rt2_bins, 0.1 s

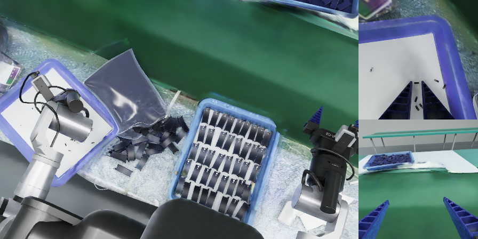R 543 -301 137, 97 -1 -24, -1 -100 -1, 103. L 311 506 17, 32 52 -79, 86 -51 1, 19. Camera 135 22 1155, 22 9 -97, 38 -93 0

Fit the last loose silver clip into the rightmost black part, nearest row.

0 128 128 128 128 128 128 0 128 127 127 128 128 128 205
